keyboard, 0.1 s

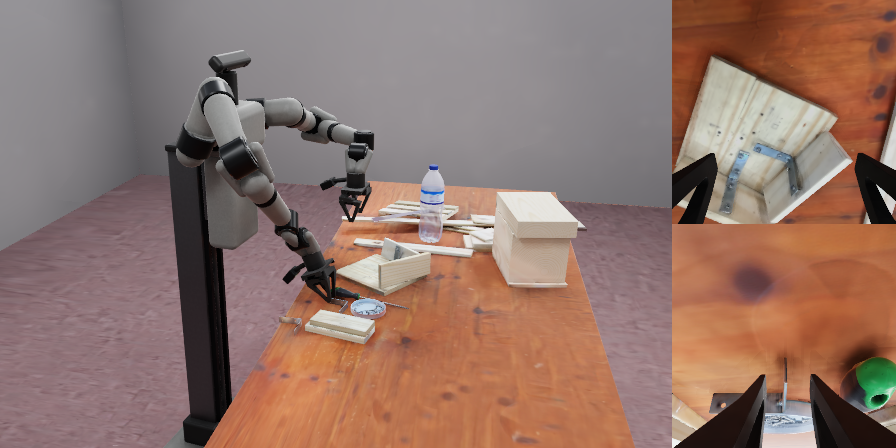R -17 824 1669, 39 91 -15, 37 0 93, 27. L 61 673 1932, 0 100 0, 31 0 95, 89. Camera 847, 0 34 94, 100 0 0

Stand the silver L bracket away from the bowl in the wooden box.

R> f1 x3 L> x1
